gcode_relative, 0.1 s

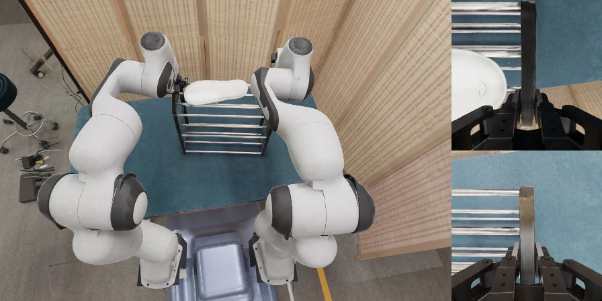R 552 -247 403, 31 -1 -95, -4 -100 0, 15. L 569 166 404, 30 -2 -95, 4 100 -1, 14. Camera -131 -6 1204, 46 -3 -89, -3 -100 2

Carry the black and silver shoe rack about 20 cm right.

T1 G91 G1 X-0.3 Y0.1 Z4.4 A0.0 B0.0 C0.0 S0.0
T2 G91 G1 X-0.2 Y0.1 Z4.2 A0.0 B0.0 C0.0 S0.0
